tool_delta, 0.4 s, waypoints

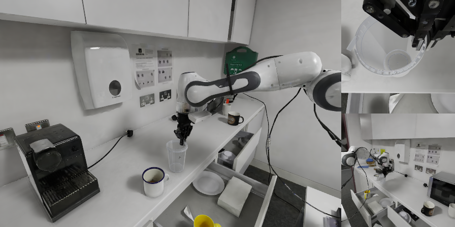R 61 421 691, -5 99 -11, 66 11 75, 9. Camera 547, 0 35 94, 100 0 0

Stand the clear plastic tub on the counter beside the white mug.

R508503508496501499492
